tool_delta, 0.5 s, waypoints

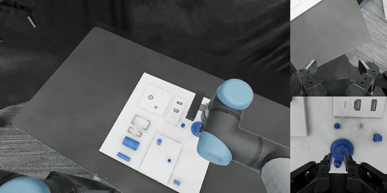R 210 703 209, 0 100 1, 44 0 90, 28. L -344 403 388, 0 100 -1, -83 -1 -56, 85. Camera 766, 0 90 43, 100 0 0

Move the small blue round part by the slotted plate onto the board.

R568496502501500499501 L500500499500500500499
